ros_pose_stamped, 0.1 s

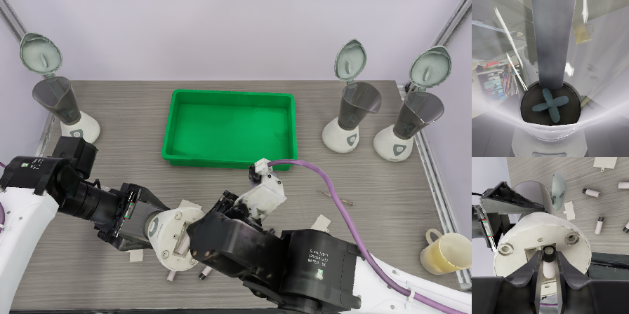R 174 65 305, 66 43 -61, -14 -73 -67, 13. L 200 145 240, -5 -71 -71, 90 -33 27, 61. Camera -3 7 850, 50 -1 -86, -1 -100 1
right_pose: {position: {x: 0.1738, y: 0.0648, z: 0.3053}, orientation: {x: -0.877, y: 0.192, z: -0.307, w: 0.314}}
right_gripper: {position: 0.0135}
left_pose: {position: {x: 0.2003, y: 0.1450, z: 0.2399}, orientation: {x: 0.785, y: 0.487, z: -0.224, w: 0.311}}
left_gripper: {position: 0.0614}

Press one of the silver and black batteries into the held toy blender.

right_pose: {position: {x: 0.1730, y: 0.0714, z: 0.2967}, orientation: {x: -0.898, y: 0.163, z: -0.277, w: 0.300}}
right_gripper: {position: 0.0000}
left_pose: {position: {x: 0.2003, y: 0.1434, z: 0.2434}, orientation: {x: 0.782, y: 0.484, z: -0.229, w: 0.319}}
left_gripper: {position: 0.0207}
